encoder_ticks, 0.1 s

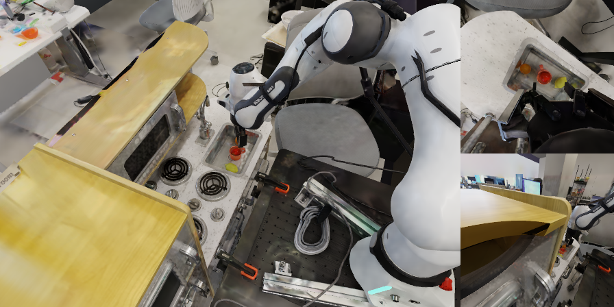R joints -53 65 20 -94 -40 152 -45, 532 -331 58, 0 0 -100, -59 81 0, 72. Camera 240 315 922, 27 -53 -80, -89 -45 -1
1440,2788,2275,978,1598,3781,1540,72

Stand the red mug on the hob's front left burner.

1444,2792,2274,984,1598,3780,1539,72
